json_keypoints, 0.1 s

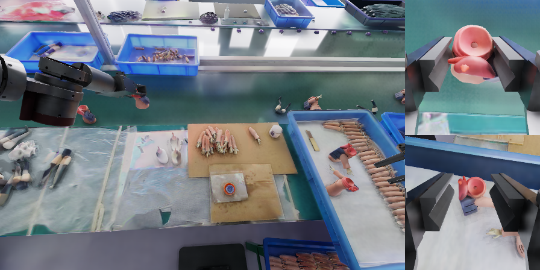R 330 -411 155, -12 67 -74, 99 17 -1, 34. L 691 325 97, 63 -5 -77, 5 -99 11, 37. Camera 205 115 563, 53 -6 -85, -5 -100 4
{"right": {"points": [344.4, -490.9, 243.6, 302.8, -415.6, 155.6, 356.4, -406.3, 155.0]}, "left": {"points": [615.2, 331.1, 189.7, 692.6, 296.9, 100.0, 689.6, 353.3, 93.9]}}

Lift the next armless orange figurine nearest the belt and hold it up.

{"right": {"points": [342.6, -491.2, 241.2, 300.8, -415.8, 153.5, 353.6, -406.6, 152.6]}, "left": {"points": [580.7, 303.0, 179.6, 655.8, 301.0, 85.6, 652.1, 320.6, 84.3]}}
